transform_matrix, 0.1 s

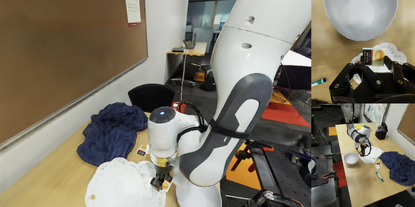R 529 109 84, -4 0 -100, 23 97 -1, 61. Camera 473 353 633, 27 -78 -56, -95 -32 -2
matrix: -0.972 0.231 -0.037 0.529 0.231 0.973 0.003 0.109 0.037 -0.005 -0.999 0.084; gripper: 0.061

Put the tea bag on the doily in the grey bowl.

matrix: -0.972 0.234 -0.027 0.530 0.234 0.972 0.004 0.110 0.027 -0.003 -1.000 0.092; gripper: 0.020
